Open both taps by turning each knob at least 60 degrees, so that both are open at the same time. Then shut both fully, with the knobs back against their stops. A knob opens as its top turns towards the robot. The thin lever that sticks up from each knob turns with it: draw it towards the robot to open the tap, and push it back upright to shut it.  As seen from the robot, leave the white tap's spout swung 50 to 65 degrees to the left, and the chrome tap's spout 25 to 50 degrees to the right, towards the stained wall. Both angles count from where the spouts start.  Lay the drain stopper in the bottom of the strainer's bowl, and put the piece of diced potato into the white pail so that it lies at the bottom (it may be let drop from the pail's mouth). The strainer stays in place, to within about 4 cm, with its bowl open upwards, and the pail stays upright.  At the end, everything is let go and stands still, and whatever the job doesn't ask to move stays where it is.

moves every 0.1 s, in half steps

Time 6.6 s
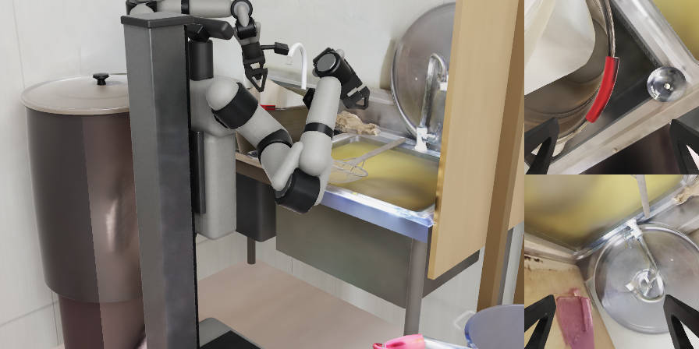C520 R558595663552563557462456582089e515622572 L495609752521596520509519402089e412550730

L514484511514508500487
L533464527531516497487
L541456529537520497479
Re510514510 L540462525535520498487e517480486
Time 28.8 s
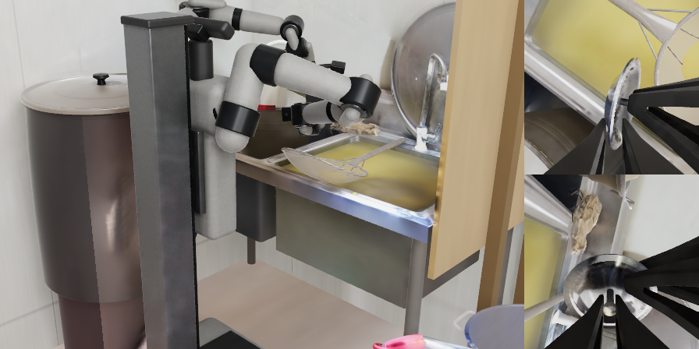C520 R546623736534518592491403523009e552584618 L541620740536593511481519404013e448554734

L503492503501500499488
L504492501501500499488
L501494501
L501494501
R499504501 L501496501
R497504500 L503496500
R500504500 L503496500
R501504499
R500504500
R500504500
hold
L500498500500500500514
L500500500500500500510
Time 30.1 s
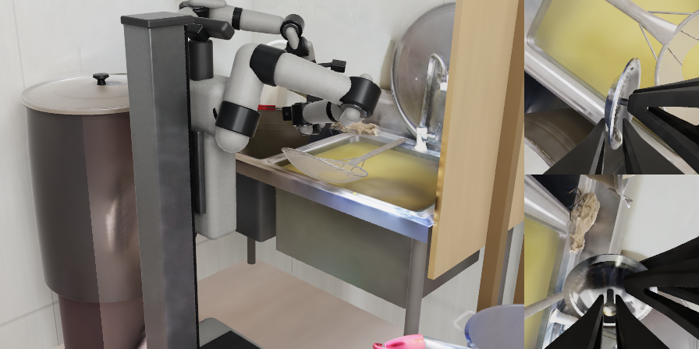C520 R546622736535518592490403522009e552584618 L542620740536592512481520404013e448554734

L500500500500500500508
L494510500
L494510500
L497508500
L500498500
L503490497
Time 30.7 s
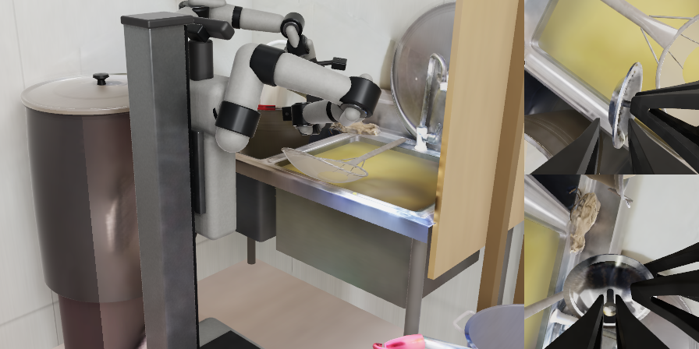C520 R546623736535518592491403522009e552584618 L543618740537592512481521404022e448553734

L503490500
L499494499
L499496499
hold
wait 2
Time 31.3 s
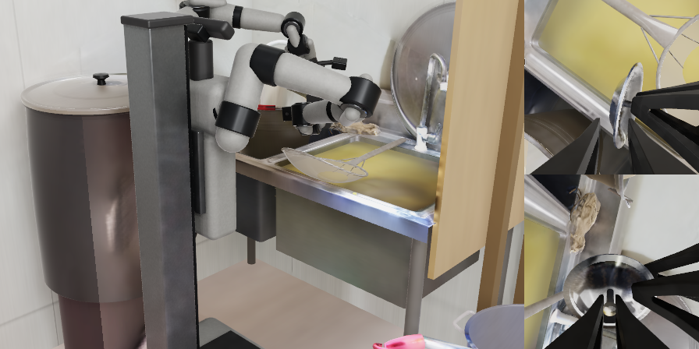C520 R546623736535518592491403522009e552584618 L543618740537592512481520404022e448553734

hold
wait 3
L500498497
L501496496
L500496497500500500478
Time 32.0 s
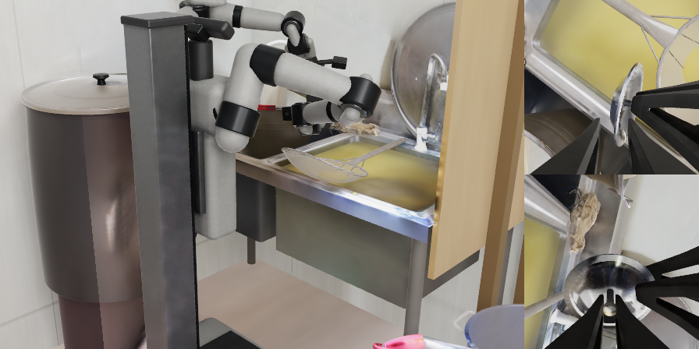C520 R546623736535518592491403522009e552584618 L543617740537592512481520404015e448553734

L500498494500500500478
L500500500500500500492
L500500500500500500493
L500500500500500500493
L501500501500500500493
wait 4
R500500500500500500521
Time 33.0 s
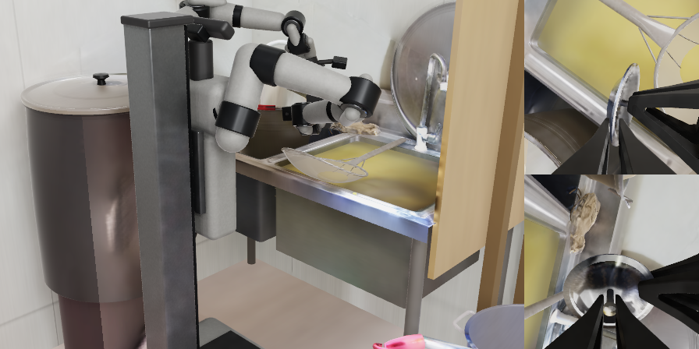C520 R546623736534518592491403522011e552584618 L543617739537592512481520404007e448553733

R501500499500500500521
R500500500500500500517
hold
hold
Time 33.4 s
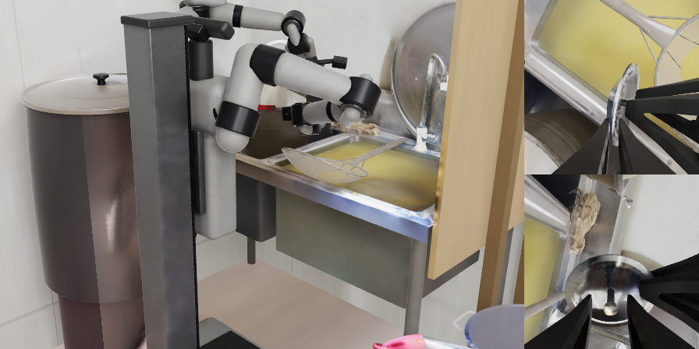C520 R546623736534518592491403522029e551584618 L543617739537592512481520404007e448553733

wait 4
R494496477
R487492456
R512492445494508503500
R546486447492516506500
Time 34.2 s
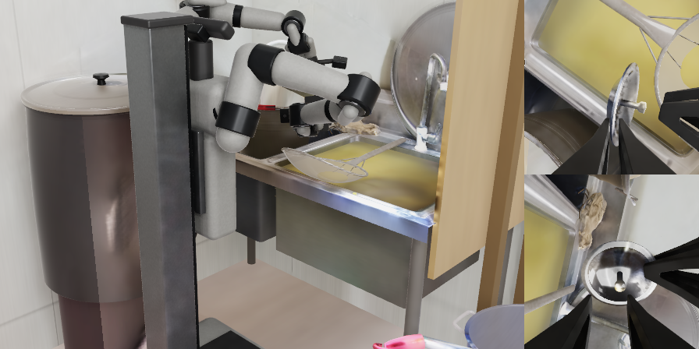C520 R545623730535520592493403524029e550582613 L543617739537592512481520404007e448553733

R545488460492514506500
R546492464490512507500
R554494463489514511500
R565490460487518513500
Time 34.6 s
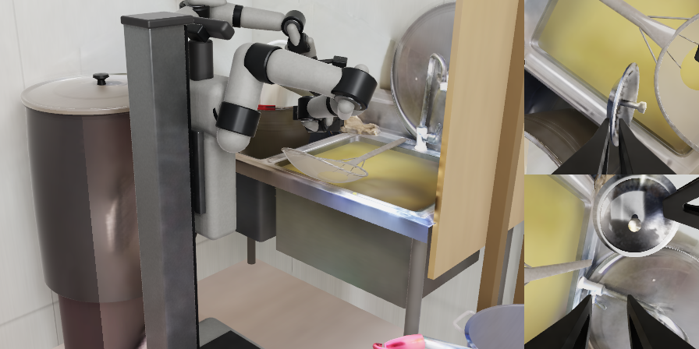C520 R555623721542530585503405532029e546576605 L543617739537592512481520404007e448553733

R568492460486518511500
R563490461486516511500
R563488464487516510500 Le500492492
R566484470490516510500e477464486 Le500490492
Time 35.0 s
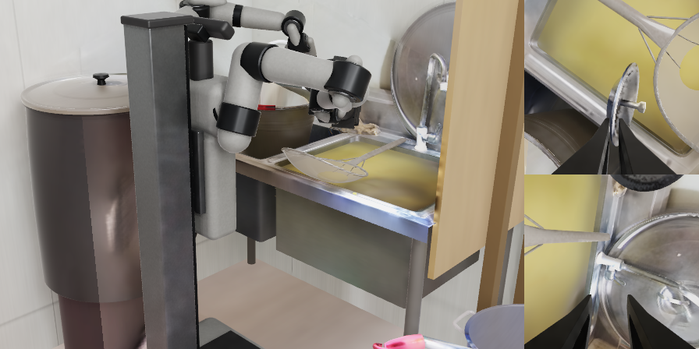C520 R568623713549544575518411541029e542570598 L543617739537592512481520404007e448553733

R573484474490518510500e480466494
R572476478492518509500
R568472488494516509500
R571474491494516509500
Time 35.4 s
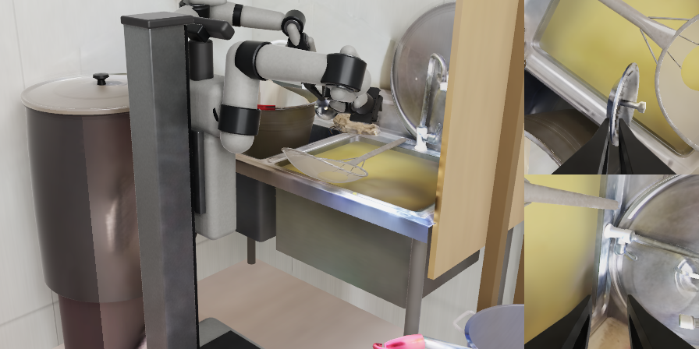C520 R583620708555553565530415544029e540566598 L543617739537592512481521404007e448552732

R575476490493516507500
R571474497494514509500 L504498510510506504493
R568470505496516510500 L511494520517512508494
R567470507496516510500 L514492528523514511493
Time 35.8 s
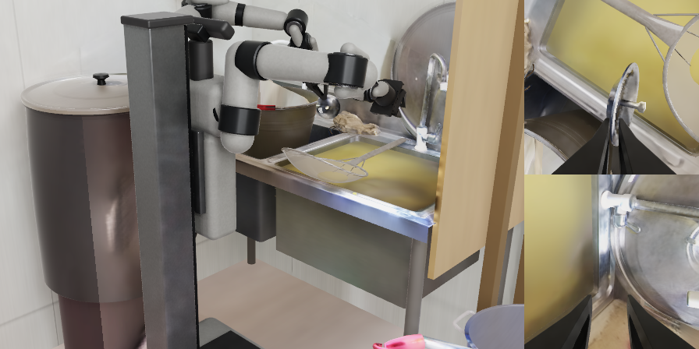C520 R596617706558559557539419544029e541565600 L544616741536592515476525406007e450552731

R565470517496522507490 L514492531526514511494
R568470522496528507490 L516490535527516513494
R545474528500520506495 L510492527521514510493
R538474535500522506491 L513490530523514508494
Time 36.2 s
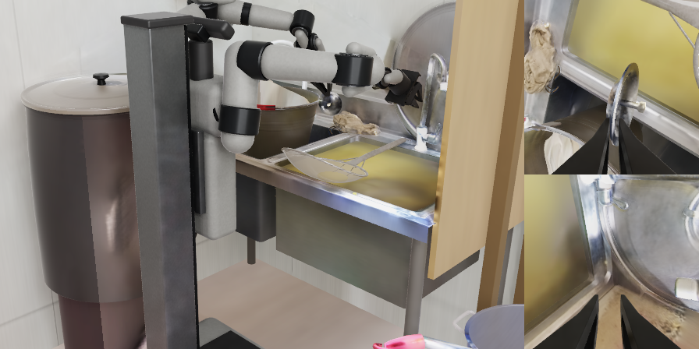C520 R610613710563564544551423538015e546567610 L547615748531591528463538415007e455550728

R547476538499530507491 L517490534526516511494
R536474538501522504500 L517490525520512508494
R534474539503512503494 L519486524523516508494
R552478529500516503494 L520486537530520513494
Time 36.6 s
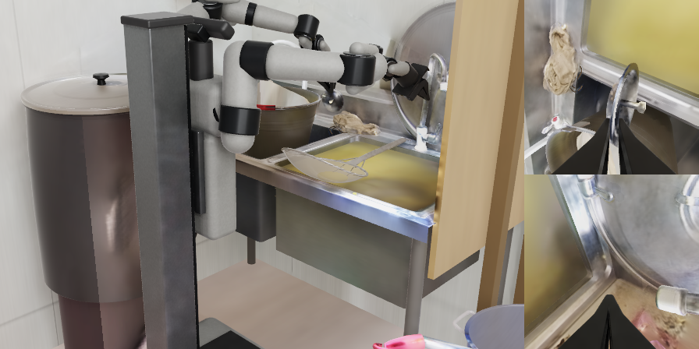C520 R619610715566567533560426530000e549569622 L551613754528588539451547427007e458548724

R572480518500508500500 L520488545533520513494
R564490521501492501500 L523486542533522513494
R568494519501478501500 L519488544531522514494
R575502515500474500500 L516488547533522513494
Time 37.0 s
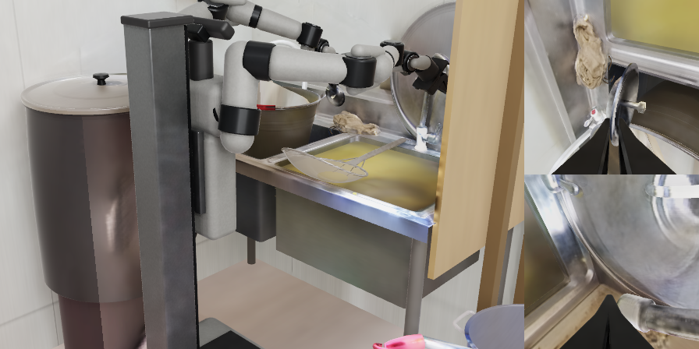C520 R633607719564567539557426534000e551571629 L554612763527580553437556447007e462548720

R561502518500474500500 L517492556524508507494
R545502522500478500500 L517494568514496503494
R534502528500478500500 L515498571511492500494
R528502528501482501500 L509508568508490500494
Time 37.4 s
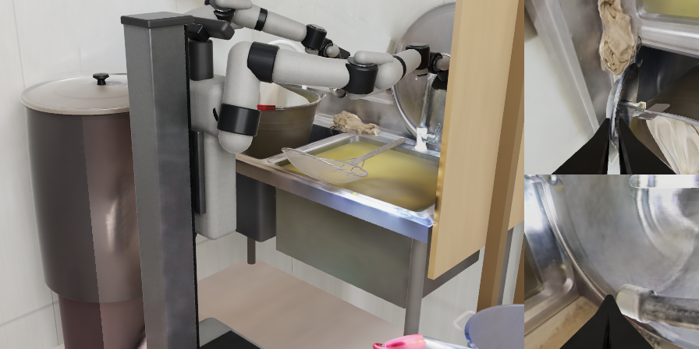C520 R644607723557567548551425543000e552575634 L557609776525574562437561452007e466551719

R524502527501486501500 L506512571506490500494
R524502527500486500500 L506512574506488500494
R513502521500490500500 L503510548506492500494
R483514509500496503514 L502514544506494500494
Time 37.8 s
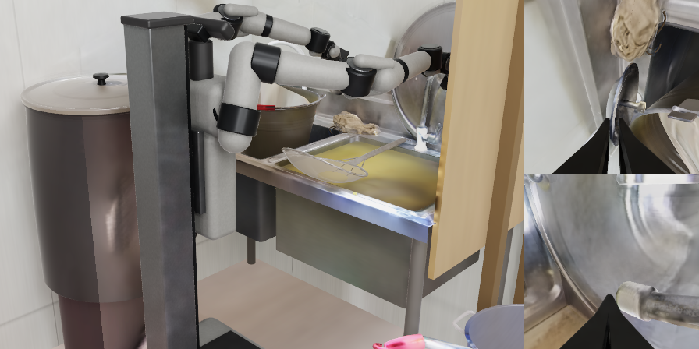C520 R647608726554567552548426546001e552577640 L558611789520572567441563450007e472557721

R458528500500498503514 L505514555506492500494
R452532492500500500513 L498512576507488499494
R480516480 L497514548503492500494
R487528496500502500509 L497520540501496499494
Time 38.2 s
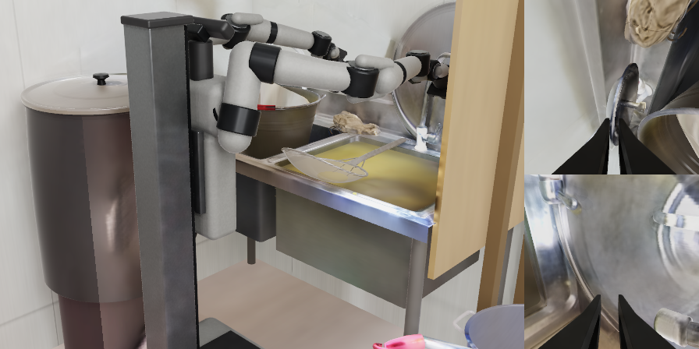C520 R639613726553567552548426547016e553577634 L557612801516569571445566448007e476563721

R476542521500498500508 L500522548503498500494
R472552526499498501505 L495516551
R475554537499496504506 L485526550501496501494
R480548545500496503506 L486528548500498500494
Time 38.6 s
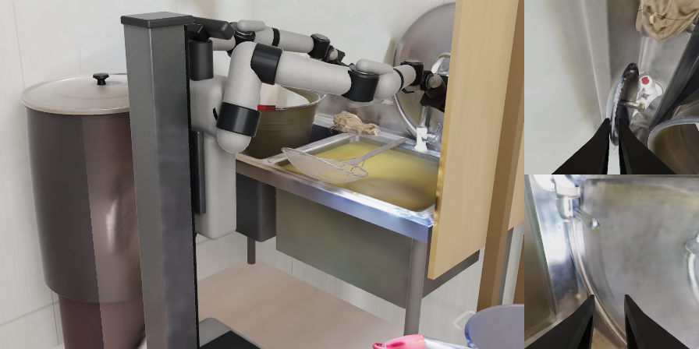C520 R635622731551569552548427549025e553581635 L556615811515567572446567449007e480569721

R485542541 L489524540
R486544537500498503505 L486526542503496500494
R490538535499498501505 L489524540
R489534537 L490530533
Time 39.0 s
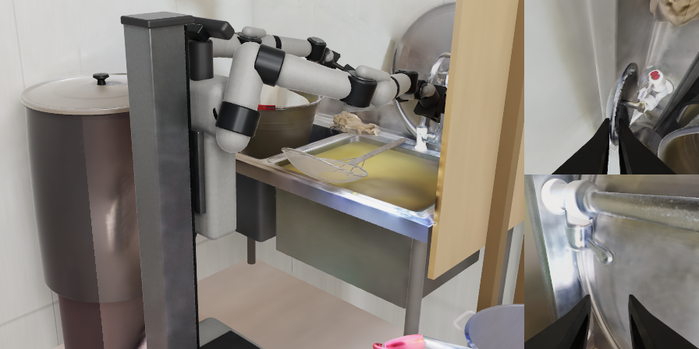C520 R632631738549570552548429551031e553585642 L554618819515566573448568449007e484574721

R489526528 L492526523
R494510514 L483516528
R503498503 L473512538501492501494
R506492500 L478510534503494500494
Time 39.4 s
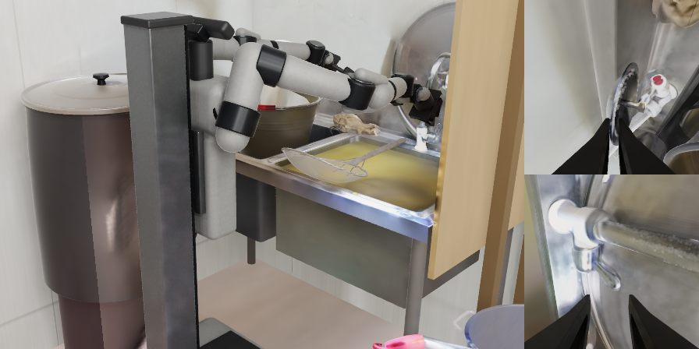C520 R630634742548570553547429552031e553587644 L554620823515566573447568449007e482576726

R507492499 L482518524
R507494499 L485512521
R507494499 L487506521
R504496499 L489506520501496501494
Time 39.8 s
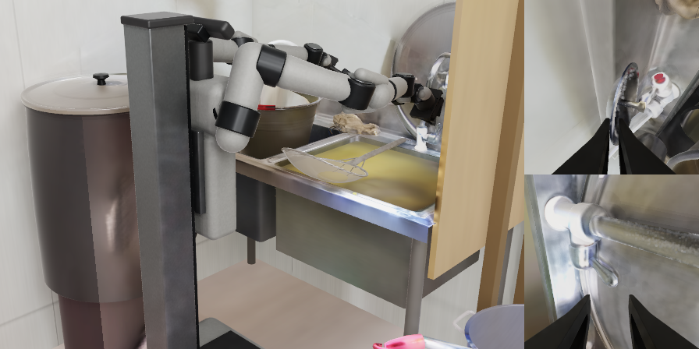C520 R631634742549570553547428551031e553587644 L552622826515566574448569449007e480578730

L489510520
L487512516
L486508511
L490500510
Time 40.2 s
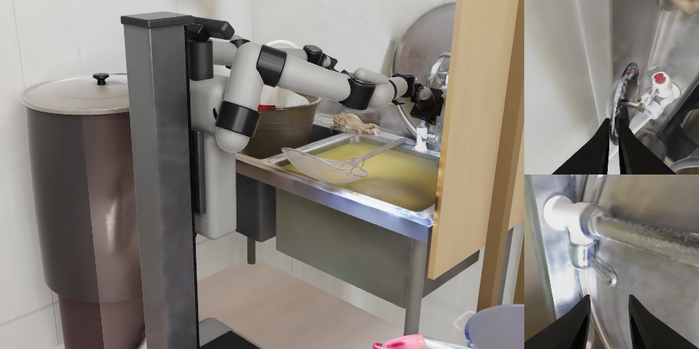C520 R631633742549570553547428551031e553587644 L552623828514566574448568448007e479581732

L493500507
L493500507
L492502506
L494500506
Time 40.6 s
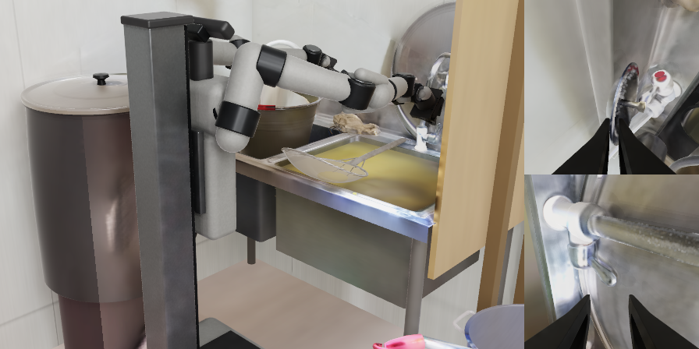C520 R631633742549570553547428551031e553587644 L551623828513566574448568448007e479581732

L497500503
L497498503
hold
hold
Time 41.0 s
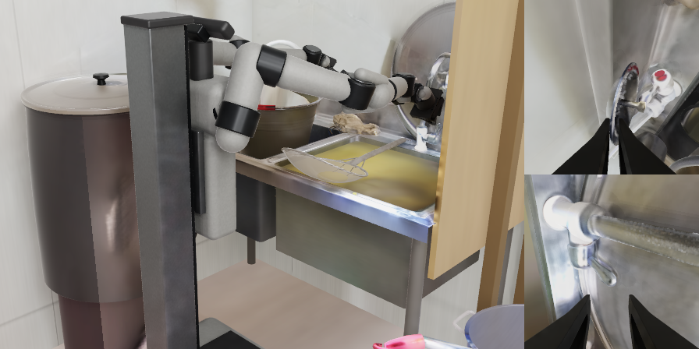C520 R631633742549570553547428551031e553587645 L551623829513566574448568449007e479582733

hold
hold
R504508504 L494506517
R509516506 L489510534
R503518506 L486516528
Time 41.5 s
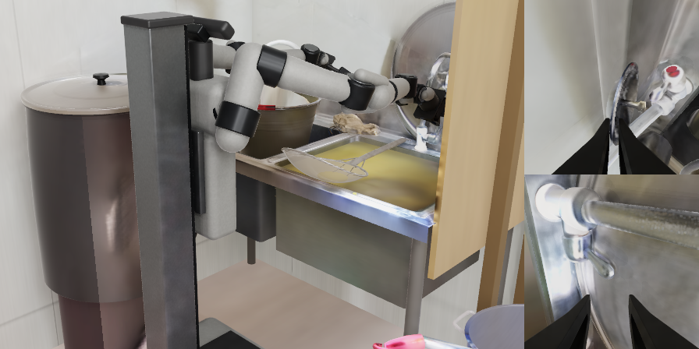C520 R634634741550569552548428550031e553588646 L549622833513565575450570449007e478585735

R497522511 L486530517496502504494
R503518511 L494526511494502503494
R501514507 L500512508
R497518508 L503516500
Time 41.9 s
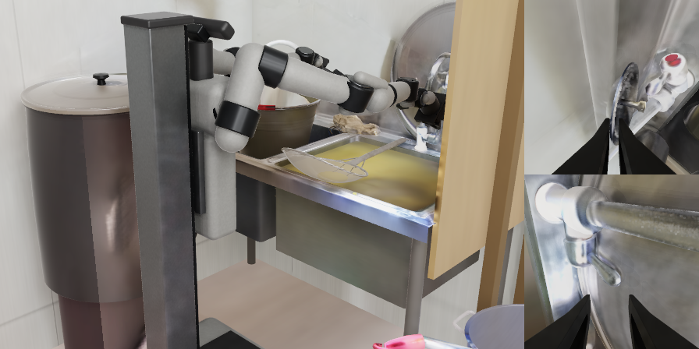C520 R635637742550569552548428550031e552590648 L545626837511567574450568446007e476590738

R500516511 L510518490
R501518510 L506514494
R500518508 L500510500
R499518510 L496510501
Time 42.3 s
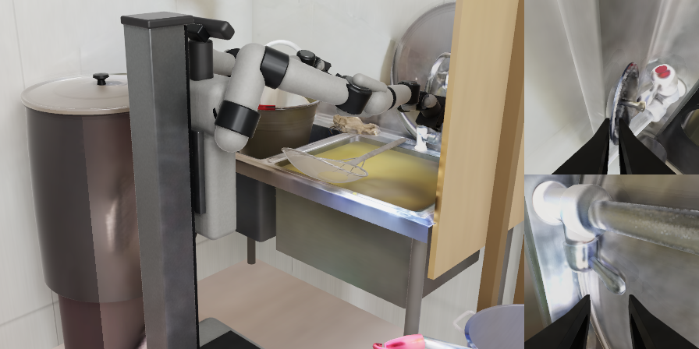C520 R636639742550569552548428551031e552591651 L547629835513568573448567447007e476590737

R500516508 L493512501
R499514507 L494508503
R496508507 L497496503
R494504506
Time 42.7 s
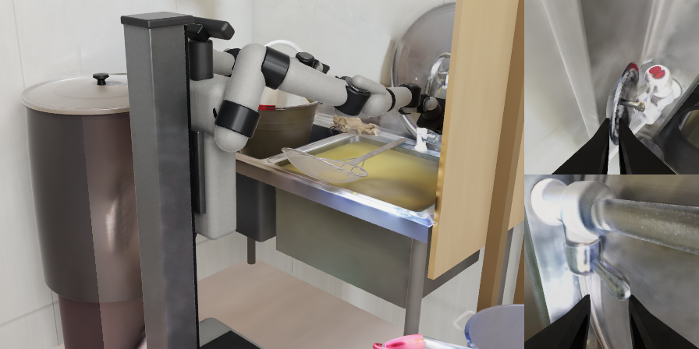C520 R637641743550570552548428551031e551592653 L546631836512568572448566446007e476590738

R494502506 L503496500
R494502506 L501494501
R494502506 L503496500
R496502504 L503496500
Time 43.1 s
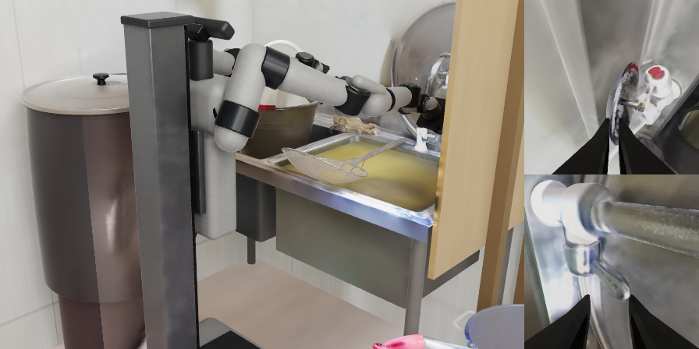C520 R637641743550569552548428551031e551592653 L546631835512568572448566446007e476590738

R496502504 L503496500
hold
hold
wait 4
R499504493499500501500 L500496497
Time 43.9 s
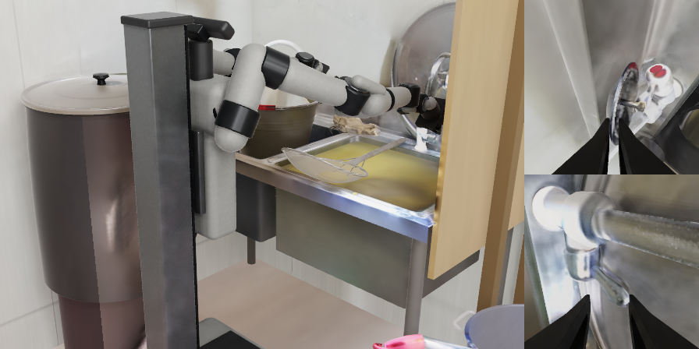C520 R636641744549569553547428551031e551592653 L546631836512568573448567447007e476590738

R491508489496498504500 L499492493497498500494
R489514486496500504494 L499490490494496500494
R487514485496500504494 L494492492493492501494
R489514486499500501494 L493500487490494501494
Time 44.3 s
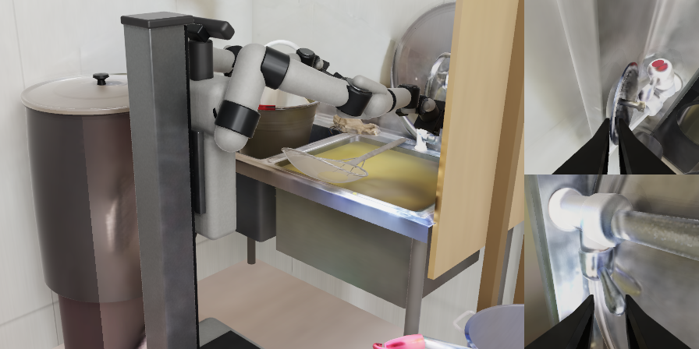C520 R634643742547571552548430552025e552592650 L545628835511569572449566445007e476588737

R491512483501502499500 L493504487490494501494
R491516483 L491504489490494501494
R491518483503502497500 L486502492492494500494
R493518487504500496500 L486506492493494501494
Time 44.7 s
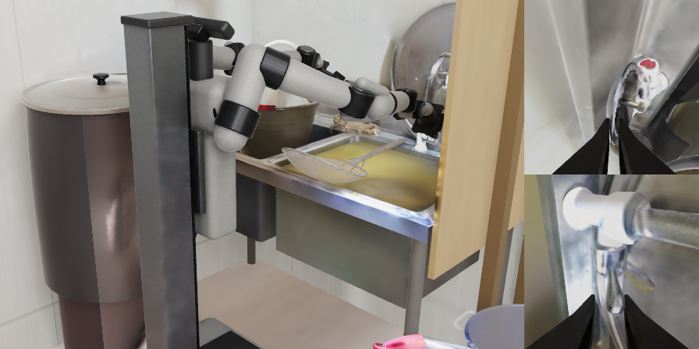C520 R632645740549569554547428551023e553593645 L544628832508573568450562439007e477585736

R493520487506500494500 L484504493493494501494
R496516490 L489504497494496500494
R494516492504502496500 L491506494493496501494
R496514493507502493500 L491510494490494501494
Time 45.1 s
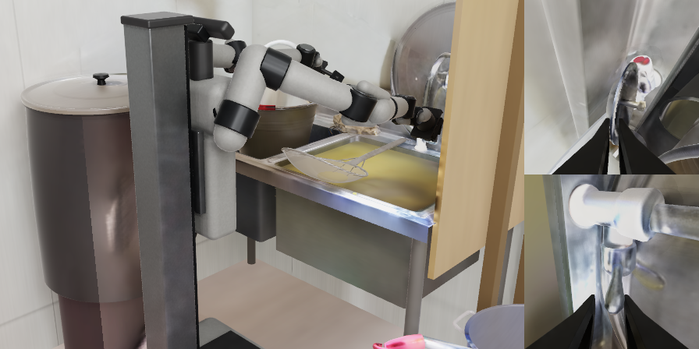C520 R632647738551565556544424548023e554594642 L543628832507575566451560437007e477583735

R494514494506502494500 L491512494492496500494
R494518492506502494500 L491518494492496500494
R493516493508500494500 L486520494489494503494
R494516494507500496500 L486514497490494501494
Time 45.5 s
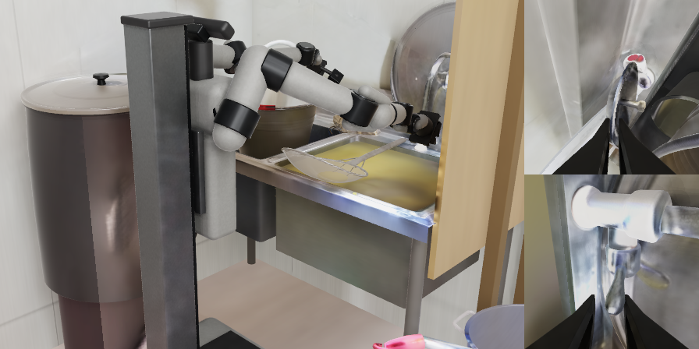C520 R631649738554559560540419543023e554596640 L542628831505578562453557432007e476584736

R496514493 L493516496493496501494
R496508499 L494514497
R497504500 L497514497
L499514496
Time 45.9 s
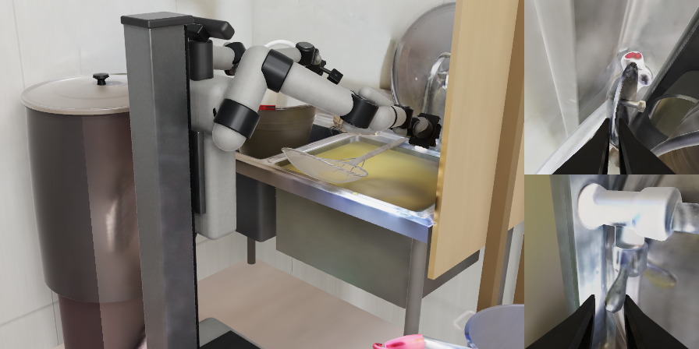C520 R631650737555558560539419543023e554597639 L541628831504579561454556431007e476585737

L497512497
L497508497
L499506499
L500504497
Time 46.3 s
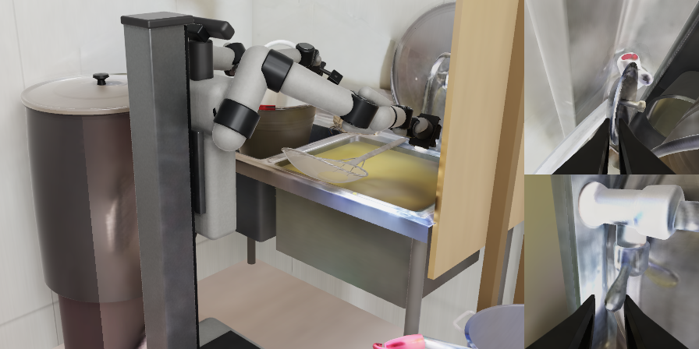C520 R631650737555558560540419543023e554597639 L541630831503580560454555430007e476586737

hold
hold
hold
hold
L499502501
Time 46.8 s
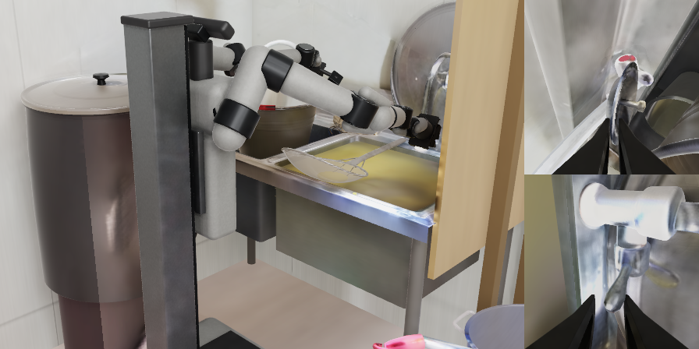C520 R631650737555558560540419543023e554597639 L541630831503580560454554430007e476586737

L499504499
hold
hold
L499494504
